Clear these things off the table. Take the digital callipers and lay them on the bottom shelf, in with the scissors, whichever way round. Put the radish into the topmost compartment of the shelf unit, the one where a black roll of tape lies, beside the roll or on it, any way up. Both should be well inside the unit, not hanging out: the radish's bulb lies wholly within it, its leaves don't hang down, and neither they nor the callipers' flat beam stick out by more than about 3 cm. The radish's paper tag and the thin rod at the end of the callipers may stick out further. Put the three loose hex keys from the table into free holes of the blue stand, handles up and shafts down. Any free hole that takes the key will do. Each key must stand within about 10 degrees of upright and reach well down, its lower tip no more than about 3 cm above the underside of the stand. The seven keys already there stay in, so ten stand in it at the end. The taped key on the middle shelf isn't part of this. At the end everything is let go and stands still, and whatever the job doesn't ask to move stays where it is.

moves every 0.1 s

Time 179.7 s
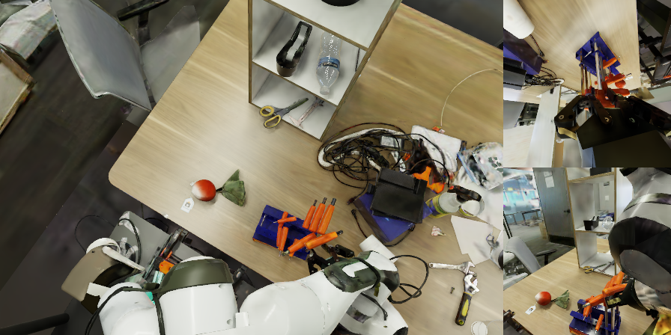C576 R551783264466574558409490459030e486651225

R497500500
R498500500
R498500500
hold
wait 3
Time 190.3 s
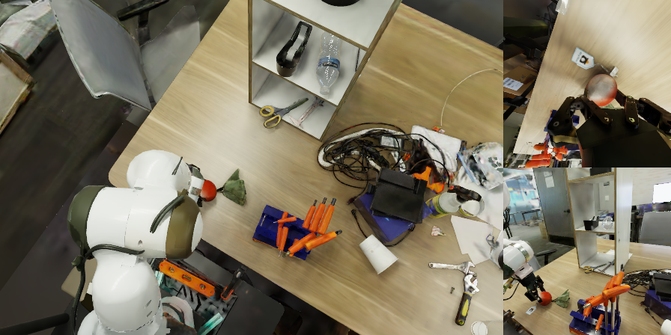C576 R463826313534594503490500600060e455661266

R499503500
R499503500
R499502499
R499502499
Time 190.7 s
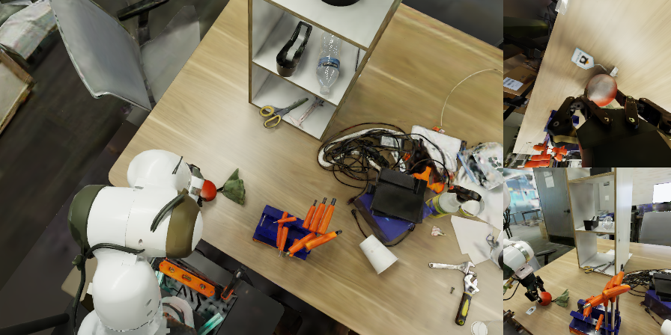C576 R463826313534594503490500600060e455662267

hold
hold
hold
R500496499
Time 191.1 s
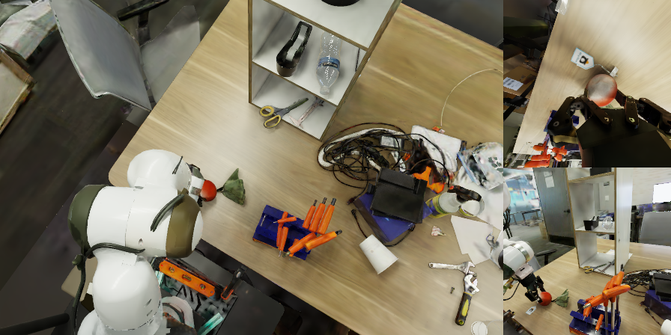C576 R463826313534594503490500600060e455662267

R500490499
R500484499
R500479499
R500474499
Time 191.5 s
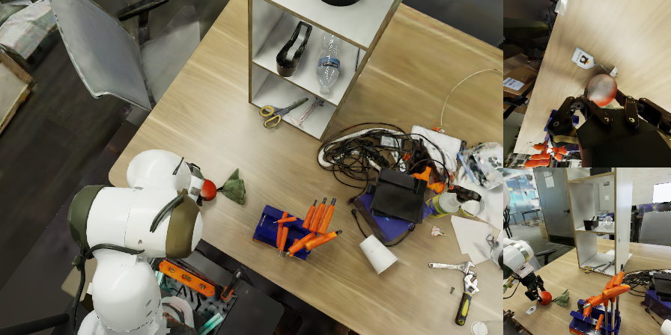C576 R463825314533594502491501600060e455661266

R500469498
R500466496
R501464494
R503464492
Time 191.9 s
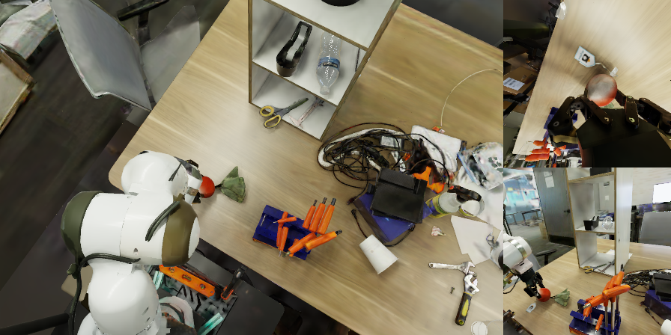C576 R462820315532595503490501600060e454658263

R504464491
R506464490
R507464489500501497490
R507464489500501496490
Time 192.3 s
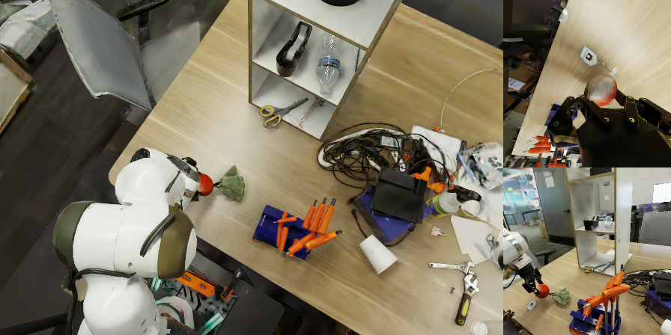C576 R461814316531595503490500600060e454654258

R508464488500500496490
R508464488500500496490
R508464487499500496490
R509463487499500496490
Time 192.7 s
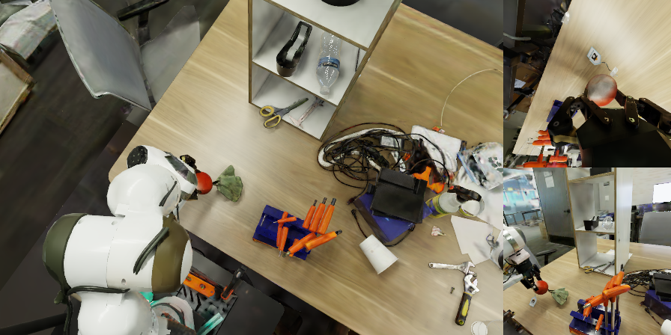C576 R461808316531595504490499600060e453650253

R508463487499500496490
R509464487499500496490
R509464487499501496490
R509461487499501496490
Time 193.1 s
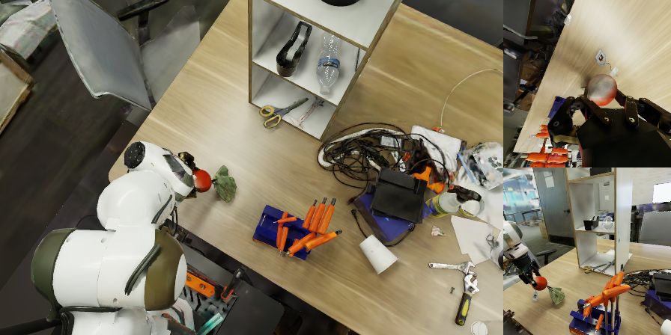C576 R461802316530595504490499600060e451647246

R509458487499500496490
R510444489499499496490
R511432491498498496490
R516415503496495497490
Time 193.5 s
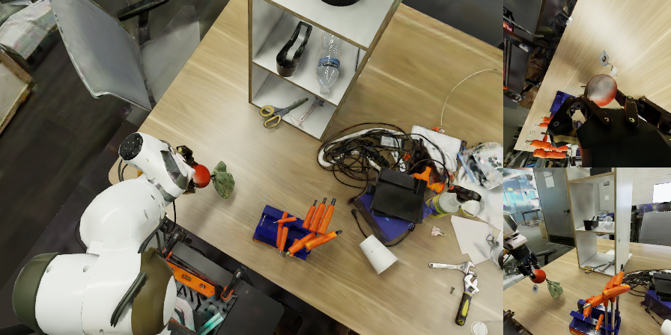C576 R461790318529596503489500599060e448643237

R519403513494492498490
R525404534491485500490
R527411550489479503490
R526413554493472506490
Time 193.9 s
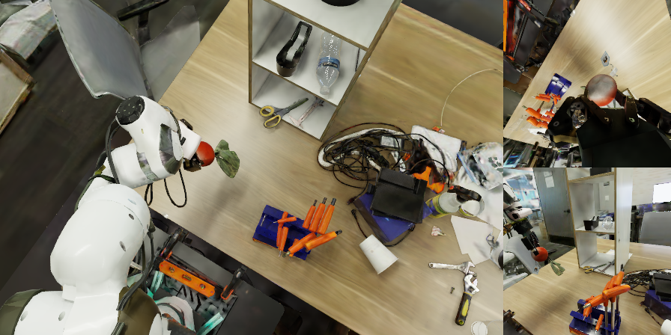C576 R467763331526596503473504596059e446640226

R526413551498468510490
R523406538505466511490
R520398524510466510490
R516390512514470502490
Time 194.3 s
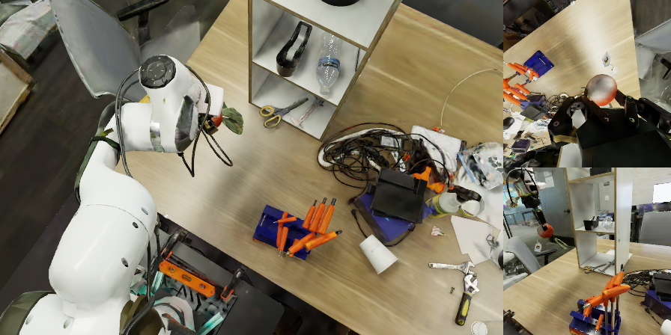C576 R474737348512598518442492581059e446639222

R511385504516474496490
R506385499518479487490e476498442
R503386498519483482490e472500444
R505388499521487476490
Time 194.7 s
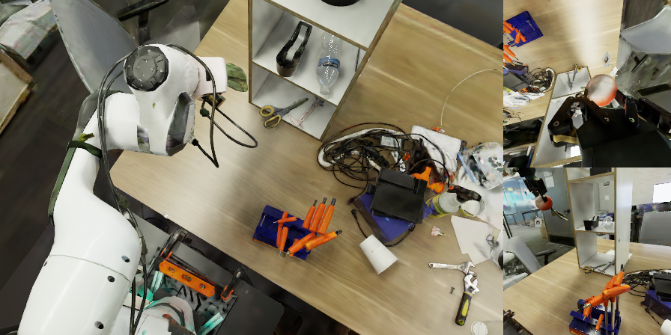C576 R476702353515590541424483563059e443638209

R507390501523490472490
R511394502523493469490
R513397503522495469490
R513405503518496473490
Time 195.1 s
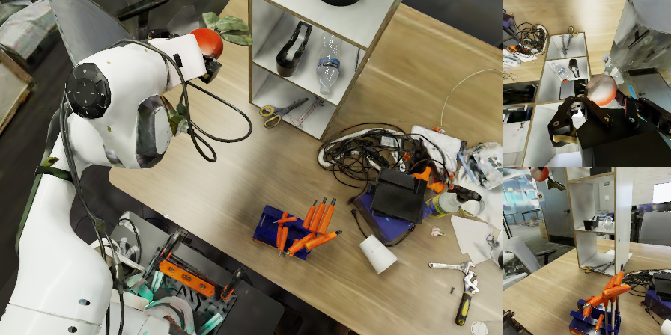C576 R478670357531570565415490552059e437639200

R513412504516497477490e476504493
R513425506511499482490e481502503
R514435507507500486490
R512447508503501490490
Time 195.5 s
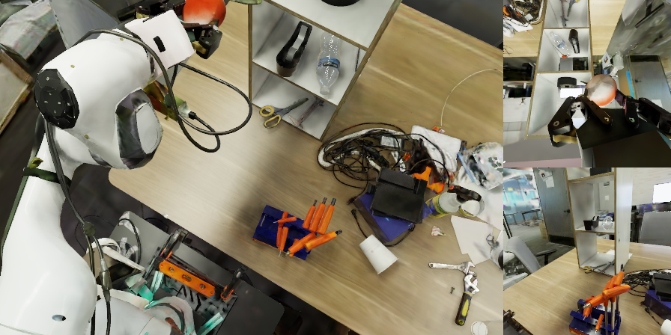C576 R481648360538555574413495548059e434640199

R510454509501501493490
R510462510499502495490
R509467509497502496490
R507478505496502497490
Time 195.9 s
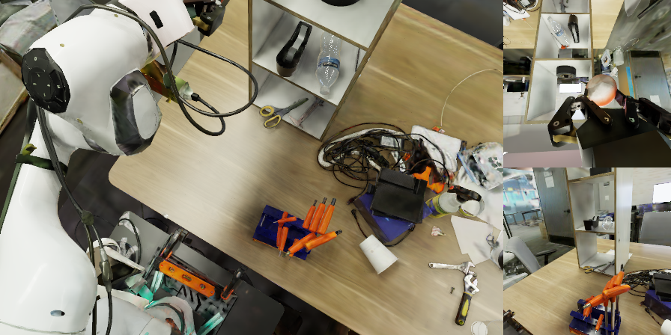C576 R483637363539552576412496547059e435639203

R505486501496502497490
R503493498496503497490
R502497495496503498490
R502498493497503498490
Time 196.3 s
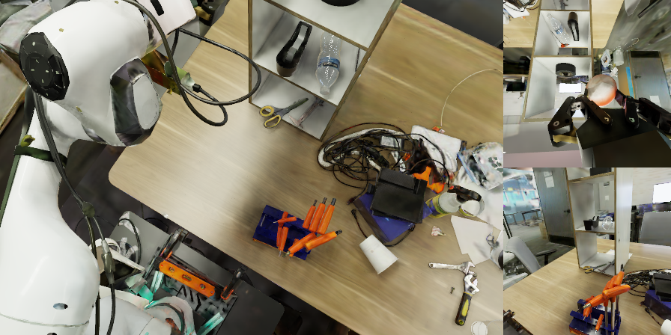C576 R483635365539552576412497547059e436639205

R502498492497503497490
R502498493498502497490
R501498494498502498490
R501499495
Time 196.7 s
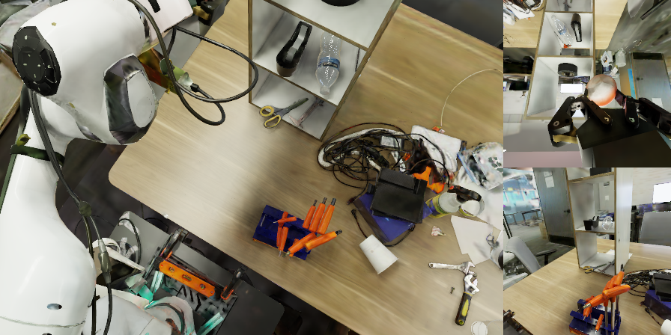C576 R484634364541553574413500549059e436639206

R501499496
R500500497
hold
hold
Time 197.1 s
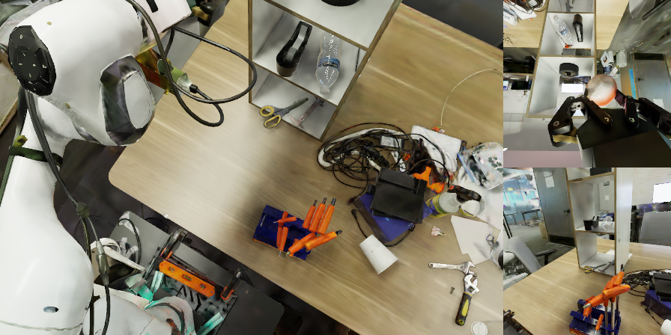C576 R484634363542553573413501549059e435639205

hold
hold
hold
hold
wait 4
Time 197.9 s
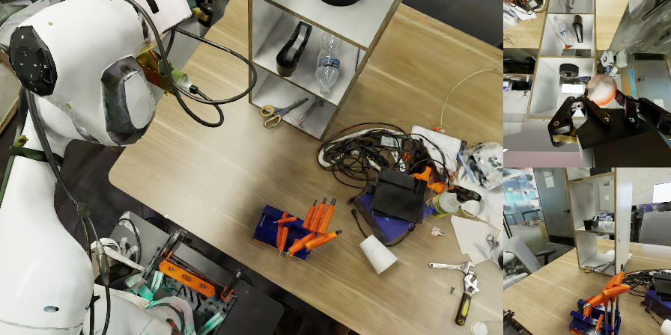C576 R484634363542554573413500549059e435639205

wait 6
R509497490498501500490
R518496478496503499490
R541495477497503499490
R560495480498503498490
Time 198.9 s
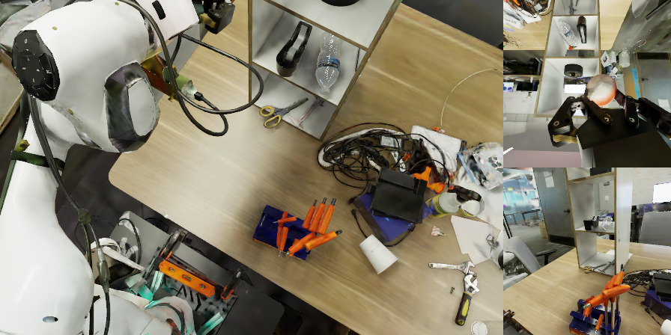C576 R490633359545554571415501553058e436639204

R578498497500500497490
R588501513503497497490
R589503534506494497490
R589505549507493497490
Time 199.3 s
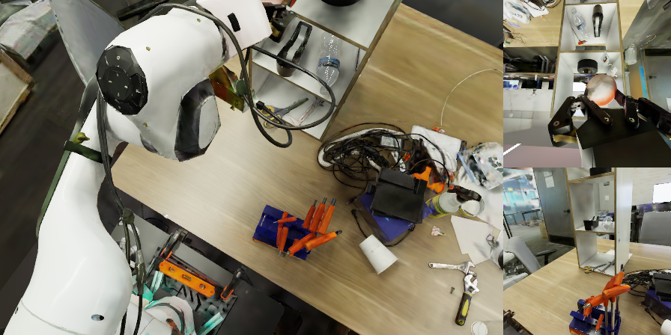C576 R515634358547551572416501554058e441638208

R578504559506494497490
R568503565505495497490
R554502568504495498490
R545501569503495498490
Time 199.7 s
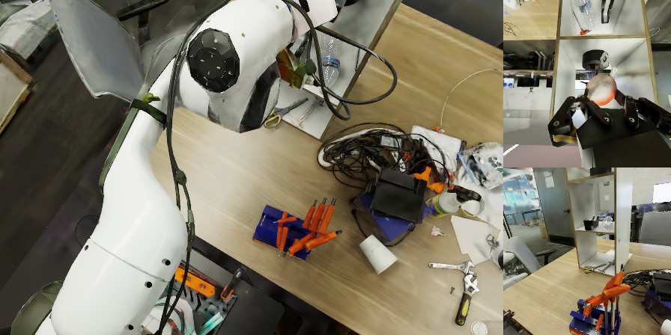C576 R534638372545548575415499552058e452640224

R539501567502496498490
R536502565502497498490
R533506560502497498490
R530515556500497498490
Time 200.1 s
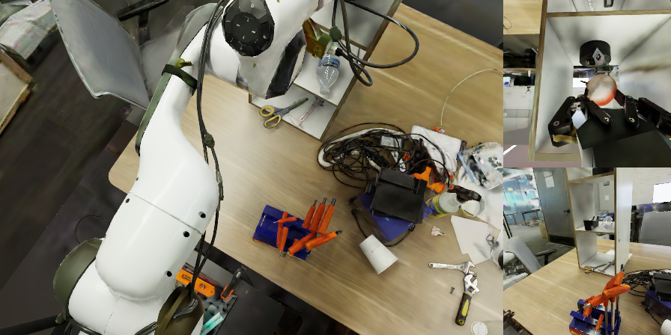C576 R543640387545546576414499552058e461645238

R527522551499497498490
R523522546500497498490
R519527540500497498490
R516531536500497498490e522526531
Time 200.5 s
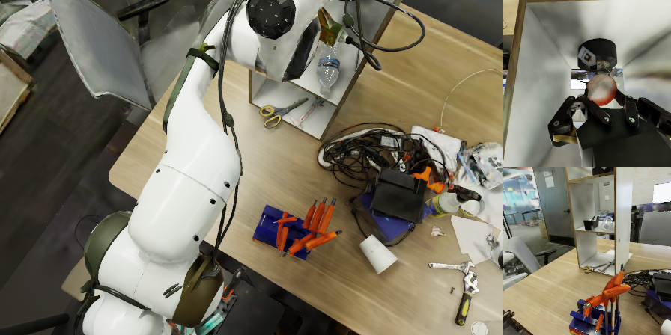C576 R549649397545547576414498551058e467651249

R514535531501497498490e519522525
R513537527501497497490
R513532521501498497490
R511527517501499498490
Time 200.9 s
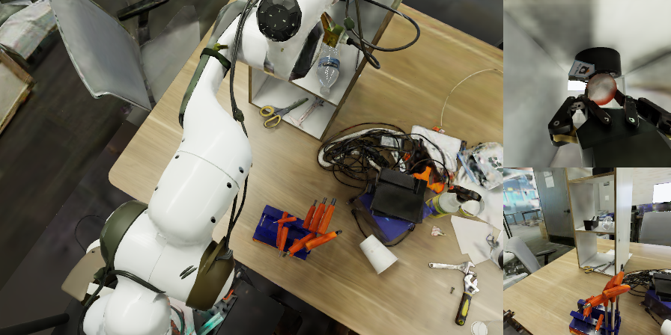C576 R551660403544547577413499550057e471655253

R507516512
R505512508500499499460
R504510507500499499460
R504510507500499499460
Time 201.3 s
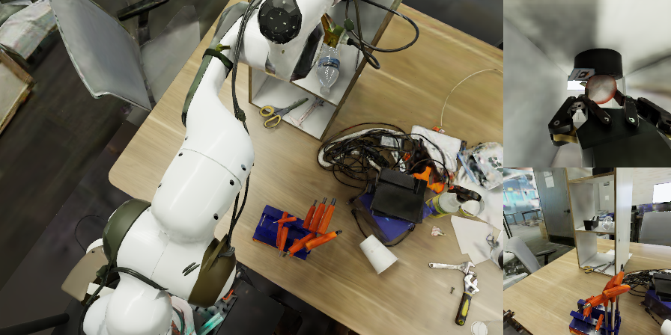C576 R552661404544546577413499550056e471656254

R504509507
R504509507
R504509506
R503508505
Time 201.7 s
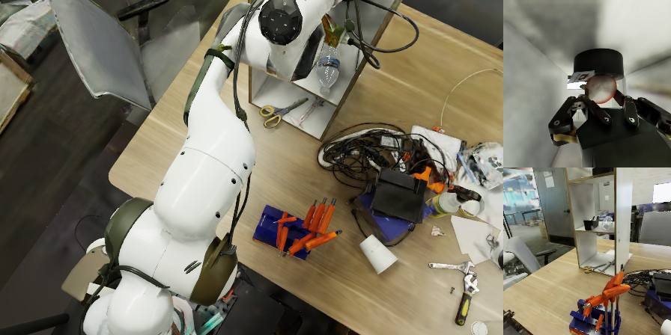C576 R553662405544545578413499550056e472657255

R502507504
R501505502
R500503501
hold
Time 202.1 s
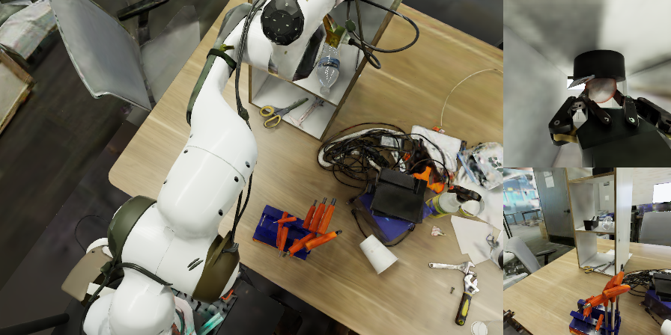C576 R553663406544545578413499550055e472658256

hold
hold
hold
hold
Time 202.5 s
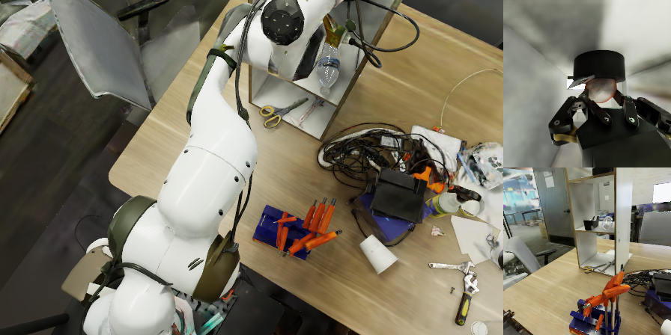C576 R553663406544545578413500549055e472658256

hold
hold
R499500499500500501527
R499500499500500501527
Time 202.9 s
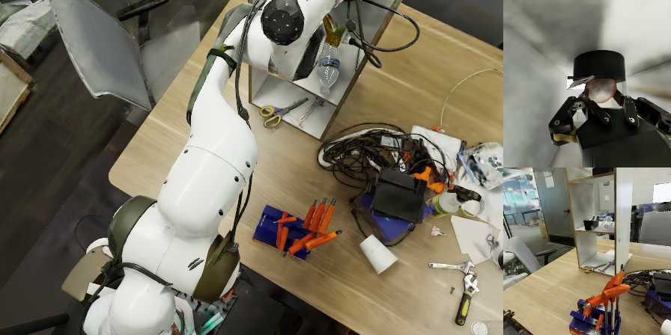C576 R553663406544545578413500549059e472658256

R499500499500500501527
R499498499500500500520
R500495498500500500511
R500493498
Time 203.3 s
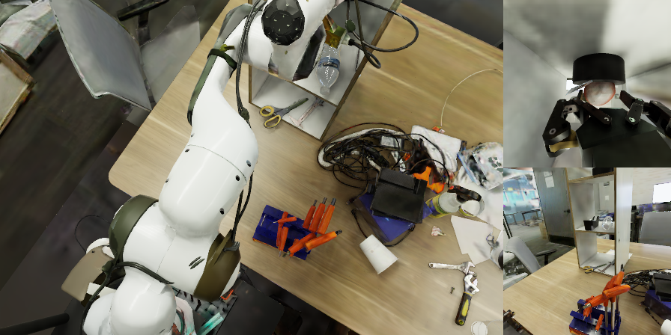C576 R553665406544546577413500549082e473658256

R500493498
R499494498
R499496498
R499498498
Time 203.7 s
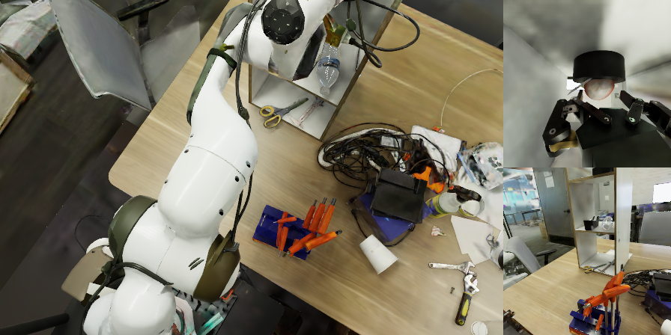C576 R553663406544546577413500549082e472658256

hold
hold
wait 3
R494493490
R489485481
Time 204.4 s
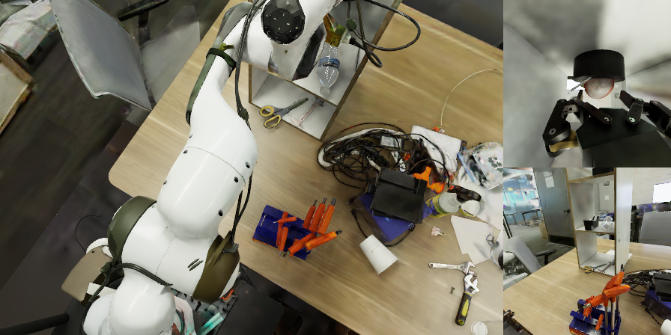C576 R553662405544546578413500549082e472657255

R482477468
R476472459
R472474451
R469479446
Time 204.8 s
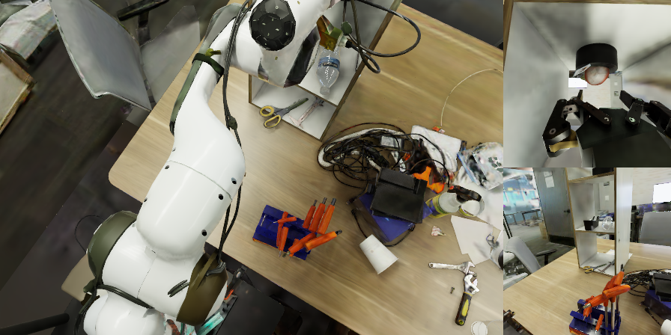C576 R548652397544544578413500549082e467650246

R466485439
R463489434
R460492428
R458493423
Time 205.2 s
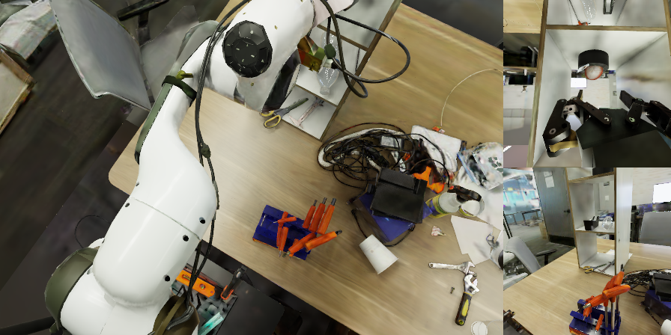C576 R538645381543545578412500548082e457642231

R460496425
R462497429
R469500438
R475501446
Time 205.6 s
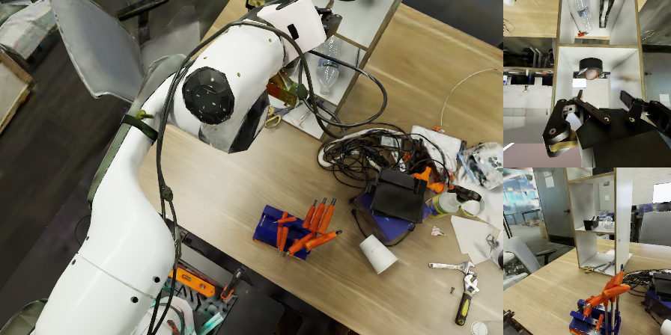C576 R527642364543546578412500548082e446638215

R485503462
R494504476
R500504487
R504504494
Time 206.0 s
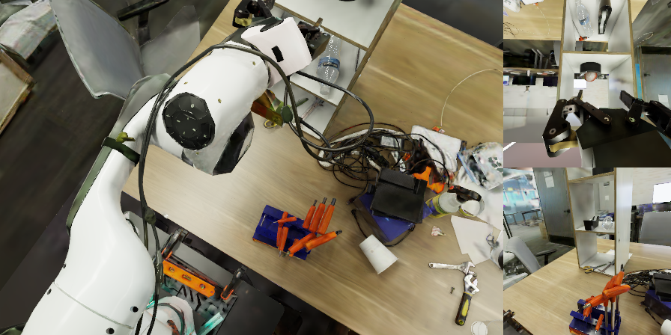C576 R523642357543546577412501548082e441638208

R505502497
R505500498
R503498499
R501497500
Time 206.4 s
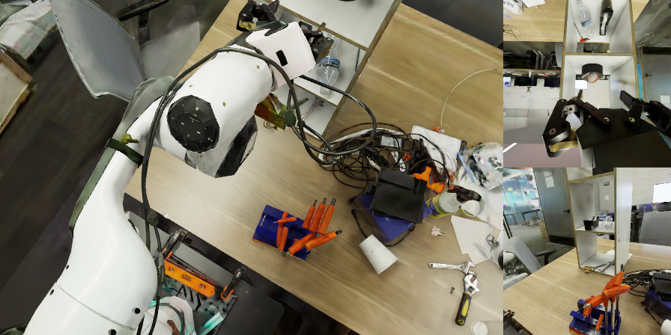C576 R525643355544547577413500549082e441638207

R499497501
R498497502
R498498502
R499499502
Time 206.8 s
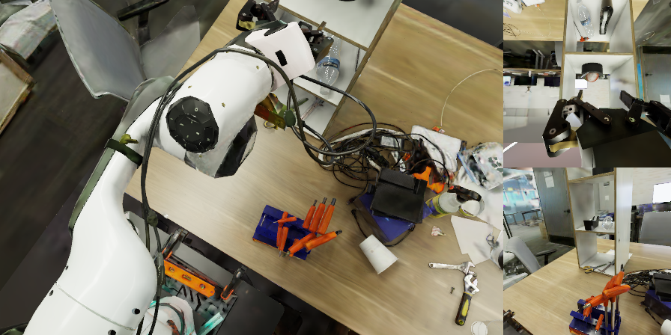C576 R525643356544546577413500549082e441638207

hold
hold
hold
hold
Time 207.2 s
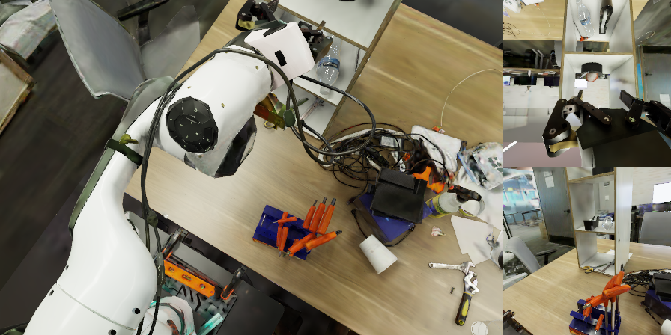C576 R524643356544546577413500549082e441638207

hold
hold
hold
hold
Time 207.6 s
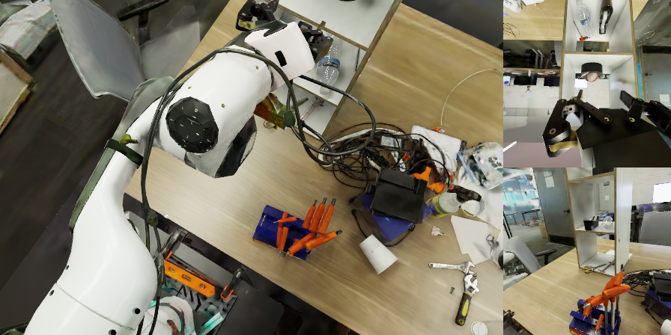C576 R524643356544546577413500549082e441638207

hold
hold
hold
hold
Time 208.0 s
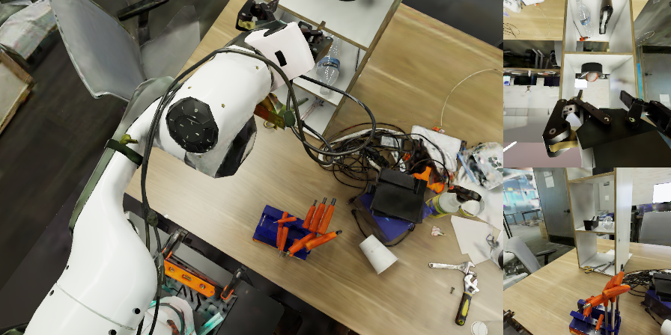C576 R524643356544546577413500549082e441638207

hold
hold
hold
hold
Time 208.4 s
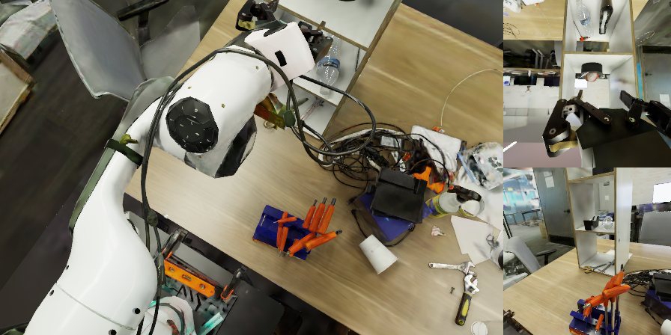C576 R524643356544546577413500549082e441638207

done
